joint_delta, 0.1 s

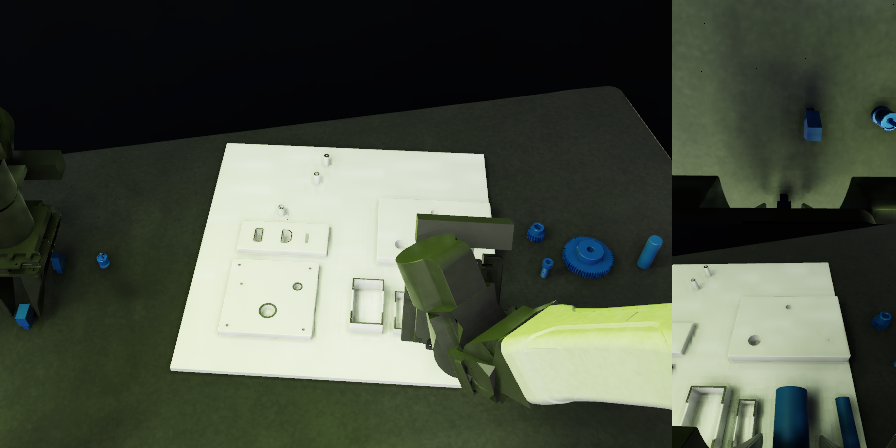R joints 25 76 23 11 32 26, 297 -191 36, 80 -21 -57, -26 -97 -1, 49. L joints 4 135 111 -67 0 14, 410 290 26, 0 0 -100, -16 -99 0, 30. Camera -131 12 717, 65 -12 -75, -19 -98 0

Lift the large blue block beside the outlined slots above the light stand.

R497526498529498495499 L500500500500500500499
